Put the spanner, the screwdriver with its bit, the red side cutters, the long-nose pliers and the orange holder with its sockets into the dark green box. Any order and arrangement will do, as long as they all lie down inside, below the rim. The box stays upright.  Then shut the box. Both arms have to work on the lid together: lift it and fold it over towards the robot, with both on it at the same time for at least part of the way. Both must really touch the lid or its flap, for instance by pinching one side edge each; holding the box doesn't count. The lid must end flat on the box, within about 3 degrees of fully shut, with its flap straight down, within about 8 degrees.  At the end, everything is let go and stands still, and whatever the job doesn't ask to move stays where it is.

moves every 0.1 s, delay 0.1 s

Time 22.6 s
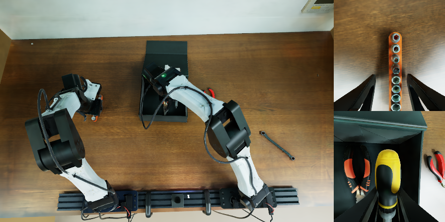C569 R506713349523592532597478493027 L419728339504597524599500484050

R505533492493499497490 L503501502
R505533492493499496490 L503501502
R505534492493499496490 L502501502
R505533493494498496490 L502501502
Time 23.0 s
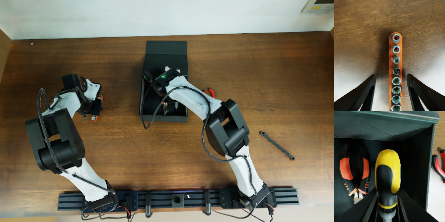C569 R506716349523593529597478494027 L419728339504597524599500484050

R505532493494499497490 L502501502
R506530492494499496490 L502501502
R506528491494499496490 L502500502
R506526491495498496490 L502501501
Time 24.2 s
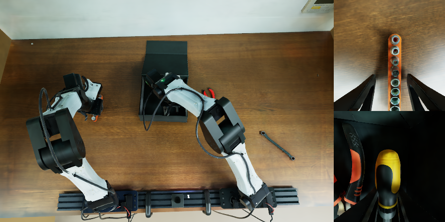C569 R507725347526593525597474497027 L419728340503597524599500484050

hold
R499499500500500500514 L500500500500500500460
R499499501500500500513 L500500500500500500460
R499499501500500500511 L500500499500500500471
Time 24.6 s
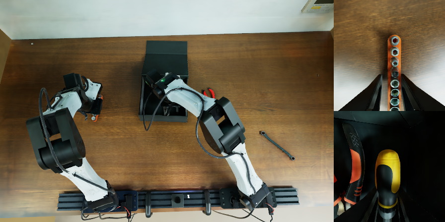C569 R507725347526593525597474497033 L419728340504597524599500484024

L499500499500500500483
L499500499500500500483
L499500499500500500483
R497488504501500501500 L498489502500499501490
R495477507 L497478505500498501490
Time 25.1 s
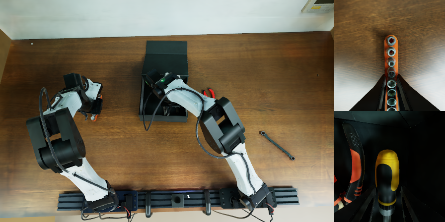C569 R507725347526593525597474497038 L419728340504597524599500484017

R494458508503500502500 L502459510501496501490
R494446508505500503500 L506442516504495503490
R496436505506500504500 L521436520508495505490
R497425503508500506500 L533434521510494506490
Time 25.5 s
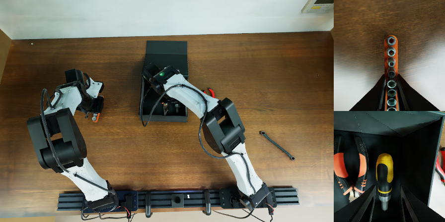C569 R507716348527593524596473497038 L424723338507599516599495486017

R506428499509498507500 L536442518510494506490
R515436495509496508500 L533452515509493506490
R525449488506494506500 L527458512508492505490
R533472482502493504500 L525459512508492505490
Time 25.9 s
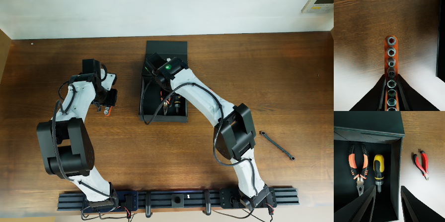C569 R509697347521593530598478497038 L440712340506598517599496486017

R536489478500491503500 L526457514509492505490
R538498474498489502500 L527455514510493505490
R526497480498491502500 L516460513510493505490
R525496481499490502500 L516460514510493504490
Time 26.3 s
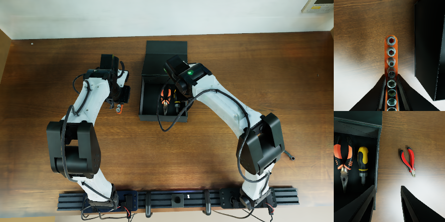C569 R521695341518593531598480504038 L452707341504599516599498488017

R527498481499490503500 L519459514509493504490
R535499477498489503500 L527458516509494504490
R536498477499489504500 L532465516509494504490
R535499476499487504500 L532474516508493504490
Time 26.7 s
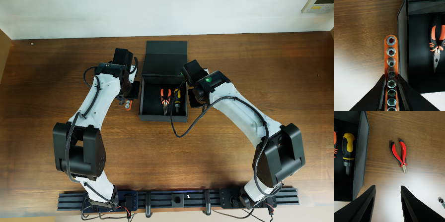C569 R532696336514594531598482511038 L462700343503598519599499490017

R534501476498487503500 L531483514506493504490
R533502476498486503500 L530491513505493504490
R533503476499486504500 L531494514506493504490
R532503476499486504500 L530496514506493503490
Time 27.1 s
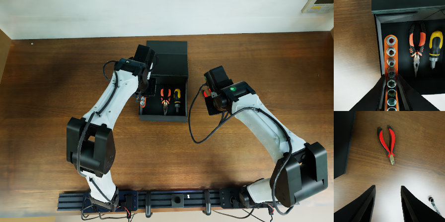C569 R546697329509595529597485520038 L476699345501598519600500492017

R531503476499485504500 L517492512506493503490
R530505476499485504500 L503488511506494503490
R529505476499484504500 L494484512507494503490
R529505477499484504500 L492483511507496503490
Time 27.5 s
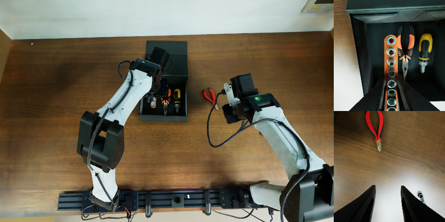C569 R559699322505596528595487529038 L484702345500598519600501494017

R528505478500484504500 L493484510507497503490
R527506478500484504500 L493484510506497503490
R527506477500483505500 L494485509506498502490
R527506477500482505500 L496488506505499501490
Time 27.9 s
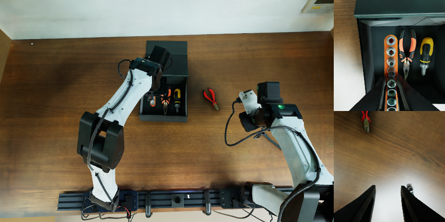C569 R573701316500597526592490537038 L483700347498598521600503497017

R525507477500482505500 L497492503
R524507476500482505500 L498493502
R524507476500482505500 L499493501
R524507477500482504500 L500494501
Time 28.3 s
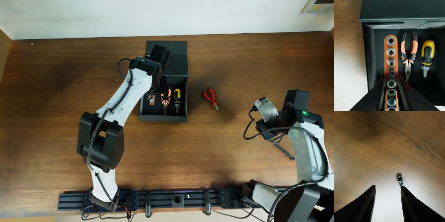C569 R586702309495597524589493546038 L482700348496597523600505497017

R523509478500481505500 L500495500
R524510479500481505500
R523507483501482504500 L500502498
R514501492503485503500 L500503498
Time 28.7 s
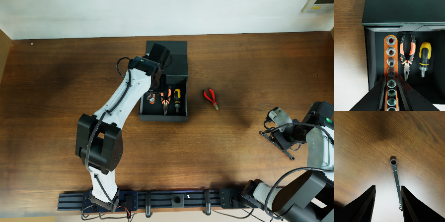C569 R597706301489598519583498555038 L482697348497597525600504498017

R513497497504487502500 L500503498
R513496498504489502500 L499503498
R513497497504491502500 L500502498
R511497498504492502500 L500503498
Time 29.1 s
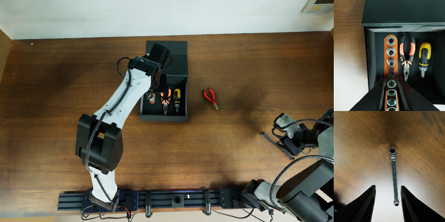C569 R604707297486597517577500563038 L482697349497597525600504498017

R508496500504493502500 L500502498
R506496501504494502500 L500502498
R505496502504495502500
R505496501503496502500
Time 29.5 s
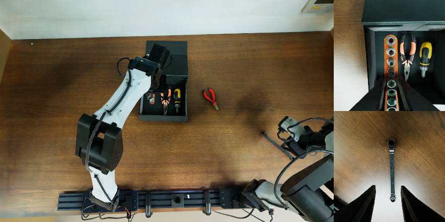C569 R608708295484597516574501567038 L482698348497597525600504498017

R505496501503496502500
R505496502503497501500
R502496503503498501500
R500495504503498501500
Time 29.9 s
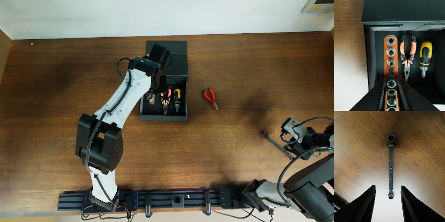C569 R610708294483597516572502569038 L482698348497597525600504498017

R499495504503499501500
R499495504503499501500
R498496504503500501500
R498496504503500501500
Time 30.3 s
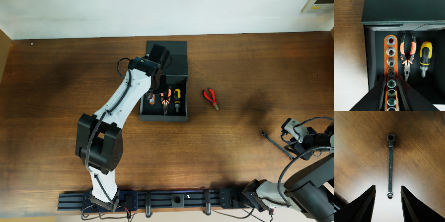C569 R610708294483597516571501570038 L482698348497597525600504498017

R498496504503500501500
R499496503
R500497502
R500498501
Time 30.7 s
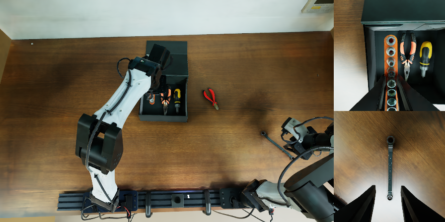C569 R610708295481597518571501570038 L482698348497597525600504497017

hold
hold
hold
hold
hold
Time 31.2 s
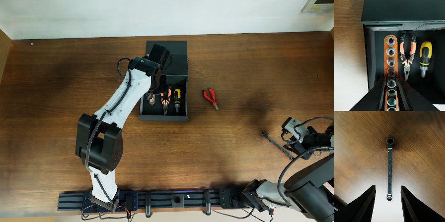C569 R610708295481596518571501570038 L482698348497597525600504497017

hold
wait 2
R496514502 L500509500
R492529504 L499518500
R488532502 L499519499
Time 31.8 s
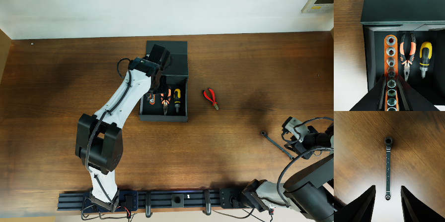C569 R611708296484597520571497570038 L482699348497597525600503497017

R484538496496501505500 L499527498
R488543496496502505500 L500535500
R488544494495502506500 L499539498
R487535493495501506500 L498541497496501502490
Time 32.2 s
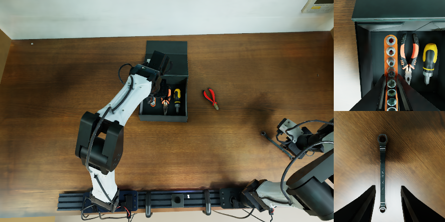C569 R611718297486596522571495570038 L483706349498596528600502498017

R488526495495501505500 L498542497496501502490
R490520496496501504500 L498543497495501502490
R490519496496501504500 L497541495494501503490
R489517495496501504500 L497533496495501502490
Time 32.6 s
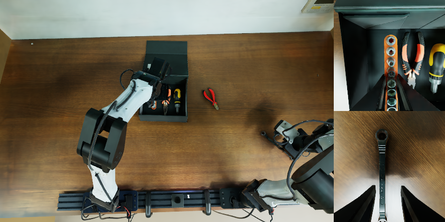C569 R611723298485596521571496570038 L483714349499596529600502498017

R489515494496501504500 L497529496495501502490
R488514494496501504500 L497527496495501502490
R489513494496501504500 L497528497495501502490
R488513493496501504500 L497529496495501502490
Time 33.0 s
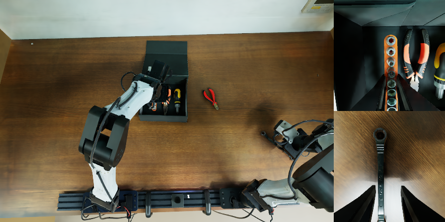C569 R611724298485596521571496570038 L483718349499596528600502497017

R488513493496501504500 L497528496495501502490
R491510495497500503500 L496528496495500503490
R496505497 L497526496496500503490
R499502499 L496523496496500503490
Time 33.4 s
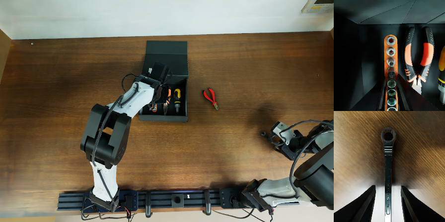C569 R608726297482596519572500570038 L483721349499596528600502497017

L496520496496500503490
L496519496496500503490
L496519496496500502490
L496519496496500502490
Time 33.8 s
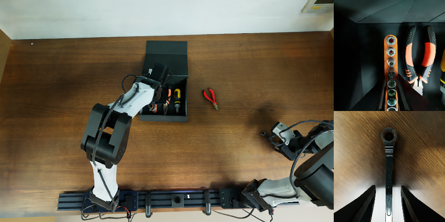C569 R608727297481596518572501570038 L483722349499596528600502497017

L496516496496500502490
L497508499
L498502501
L499499502
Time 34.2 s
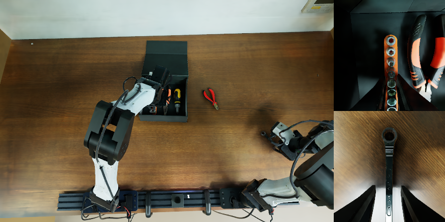C569 R608727297481596518572501570038 L483727347498597524600503497017

L499499502
L499499502
L499499502
hold
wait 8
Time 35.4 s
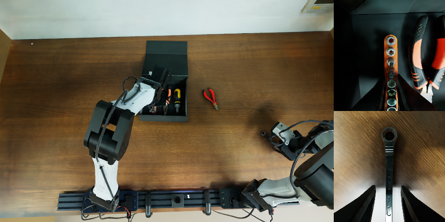C569 R608727296481597518572501570038 L482727348498597524600503497017

R500500500500500500462 L501499500501500500514
R500500500500500500462 L501499500501500500513
R500500500500500500486 L501499500500500500511
R499500500500500501491
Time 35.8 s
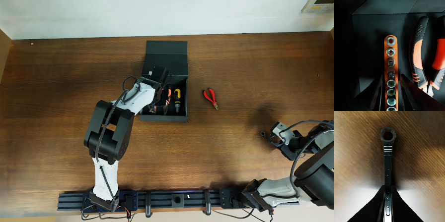C569 R608727296481597518572501570010 L482727348497597524600504497029

R499500500500500501491
R500500500500500500491
R501491502500504502491 L502490502
R503483505501508504491 L503479505
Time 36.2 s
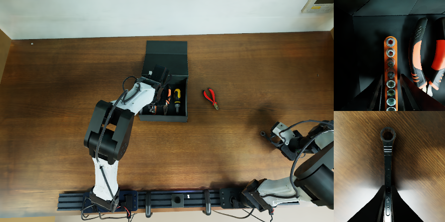C569 R608727296481597518572501570010 L482727348497597524600504497029

R503468509503514507491 L504460508
R507453516507519507491 L504447508
R497452522509519505491 L503443506504501498500
R486456525509518503491 L503441506506501497500
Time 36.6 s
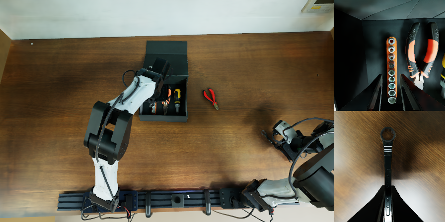C569 R605721296474595517578510561010 L482718348495598519600506497029

R475462524508516504491 L502441504506501497500
R479472518506512504491 L501457503505501498500
R474479515505511504491 L492466501506502497500
R466485513503510505491 L481471497506503497500
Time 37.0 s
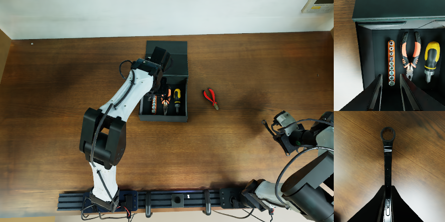C569 R599711302476594526585507552010 L482704349496597522600505497029

R458484515503509505491 L471470492506504498500
R469486513503509504491 L477477491504505498500
R470486514503510504491 L477489490504507498505
R466486514503510504491 L473500488503508497505
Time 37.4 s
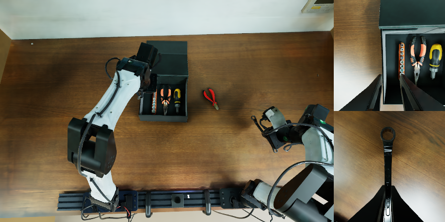C569 R588708305475593527587510548010 L473696350497596529600504496030

R460484515503510504491 L466505484503508497500
R471486512503510504491 L474501486502508497500
R473487512502510504491 L477501487503509497500
R470488513502510504491 L476502489504510497500
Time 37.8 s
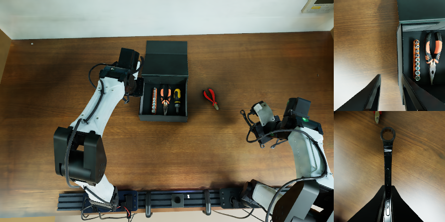C569 R576705310473592530589512545010 L462698348499595532600504493033

R463486516502510503491 L469504487504510497500
R474488512502510503491 L478502488503509497500
R476488512501511503491 L480502489504510497507
R473486515502511502491 L479503489505511496507
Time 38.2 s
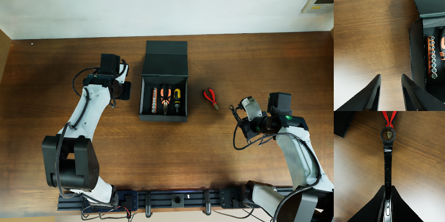C569 R564704313472591531590514541010 L451700346502593536599503489035

R466483519503510503491 L471504487505510496500
R477482518504510502491 L481502489503509497500
R477480521504511502491 L496500492502509497500
R473478525505511502491 L506498494502508497500
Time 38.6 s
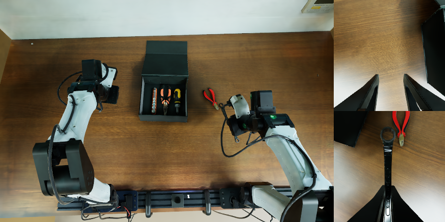C569 R553703315472591531592516536010 L441701345504592539599502484039

R466476529506511503491 L508498494502506497500
R476478524505510503491 L506498494502504498500
R476478524504510503491 L505498494502503498500
R471477526505510503491 L505497495502502498500
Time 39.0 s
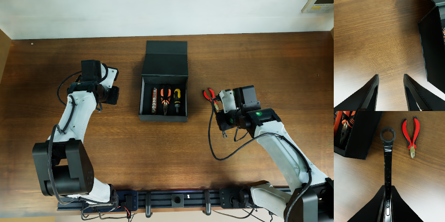C569 R543701319472590533593518532010 L442702344507592539598501480039

R463475529506510503491 L504497496
R474477525506509503491 L503499498
R474477525506510503491 L502500499
R471476526506510503491 L501501499
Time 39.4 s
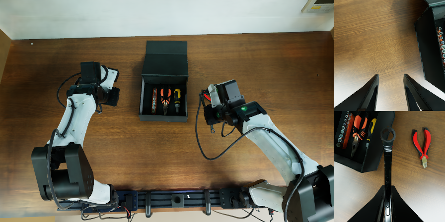C569 R532698324472590534594519528010 L443701343509591540598500479039

R462474529506510504491
R472476525506509504491
R472477525506509504491
R469477526506509504491
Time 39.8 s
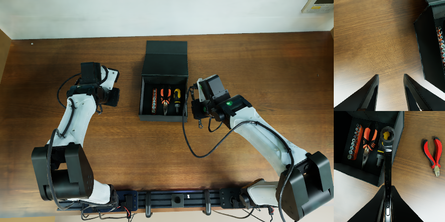C569 R522696328472589536595520523010 L443701343509591540598500479039

R461476528506509504491
R471478524506508504491
R471481524506509504491
R468482526506509504491
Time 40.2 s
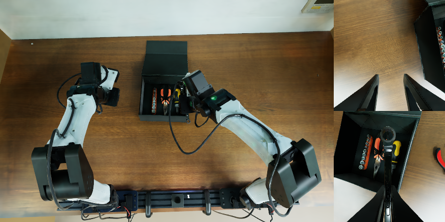C569 R511695333472588538596522519010 L443701343509591540598500479039

R460482528506509504491
R470482524506508504491
R471483524506509504491
R468484526506509505491
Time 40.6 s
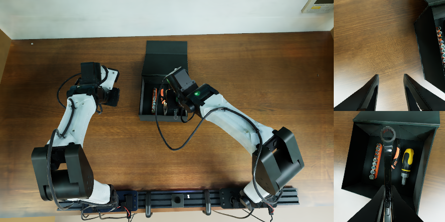C569 R500695338473587540596523514010 L443701343509591540598500479039

R462485526506509505491
R470486521505508504491
R474484521506507504491
R478483520506507504491
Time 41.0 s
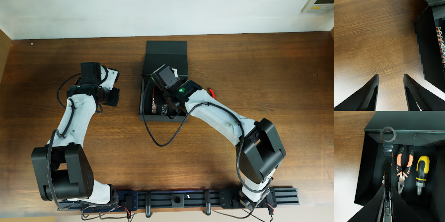C569 R489696342473586543596525510010 L443701343509591540598500479039

R479484519505506503491
R482486516505506503491
R485485515505505502491
R488485514504505502491
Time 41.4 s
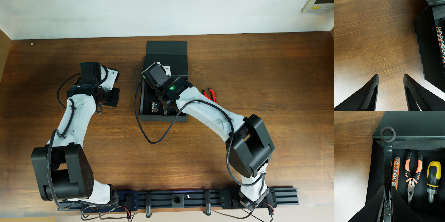C569 R483696345473585545596527507010 L443701343509591540598500479039

R489484514504504502491
R490484513505504503491
R490485512505504502491
R489485512505504502491
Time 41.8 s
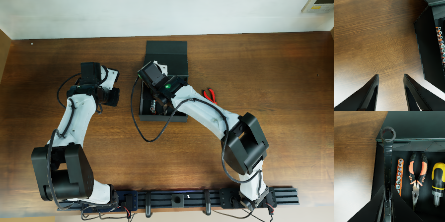C569 R480696347474585545596527505010 L443701343509591540598500479039

R491484512505503502491
R495485510504503502491
R498485510504503502491
R498484509504503502491
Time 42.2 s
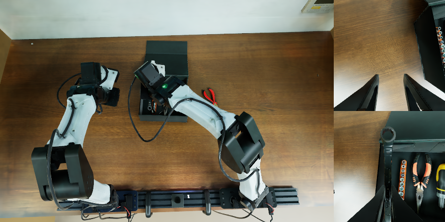C569 R478696347474585546596528504010 L443701343509591540598500479039

R498485509504502501491
R498485509504502501491
R498487508504502501491
R500493505
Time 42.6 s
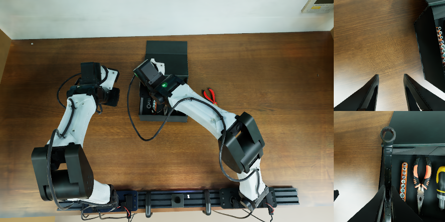C569 R478694349473583548596528504010 L443701343509591540598500479039

R500497502
R500498501
hold
hold
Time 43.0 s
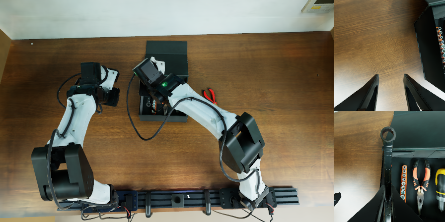C569 R478692350474583550596528503010 L443701343509591540598500479039

hold
R497511495505499500491
R495522491511499500491
R500539482508499498491
R508544477503500496491
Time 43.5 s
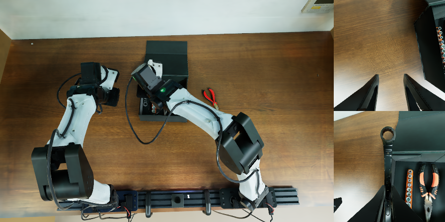C569 R474697350472578556595531506010 L443701343509591540598500479039

R509526486502501498491
R508525494
R506528497
R506533495
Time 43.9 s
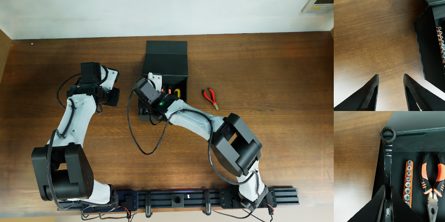C569 R474706347472576559595530507010 L443701343509591540598500479039

R506540494489500496491
R505539494482499496491
R500526497484499500491
R494512502486500505491
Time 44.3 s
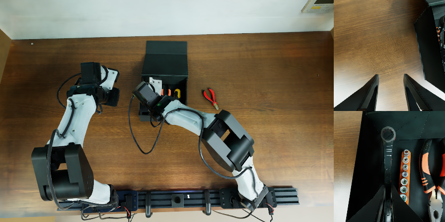C569 R475717345477583551597525504010 L443701343509591540598500479039

R494510501486500505491
R494511501487500504491
R496512500488499504491
R497509499491499503491
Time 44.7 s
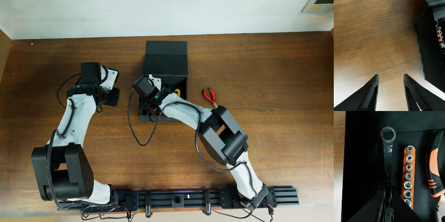C569 R474720346476588540596527500010 L443701343509591540598500479039

R497508500491499503491
R498509500490500503491
R498510501489500503491
R499509501491500503491
